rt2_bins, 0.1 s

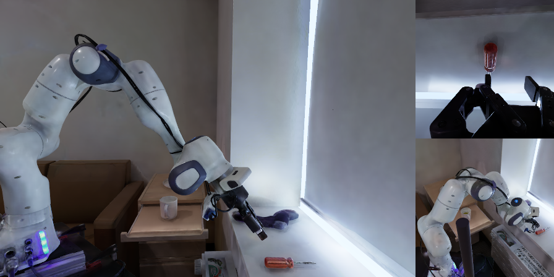R 419 -570 167, 33 -49 -81, 82 58 -2, 56. Camera -197 -842 527, 79 61 -12, 61 -79 0

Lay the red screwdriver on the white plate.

0 127 123 128 127 127 127 95
